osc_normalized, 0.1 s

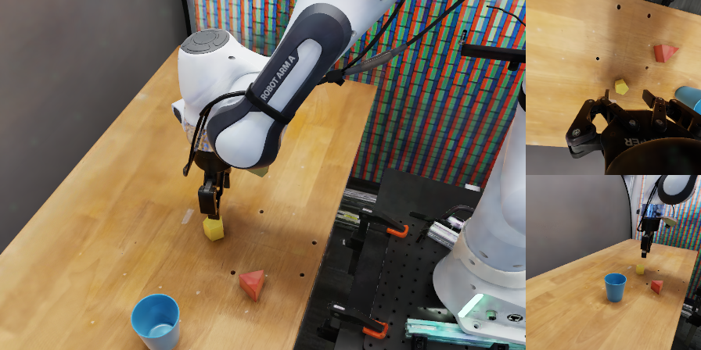R 479 40 106, 0 0 -100, -21 98 0, 72. Camera 170 562 822, 26 -63 -73, -92 -39 0

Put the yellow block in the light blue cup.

[0.023, 0.007, -0.055, -0.001, -0.001, -0.010, -0.72]
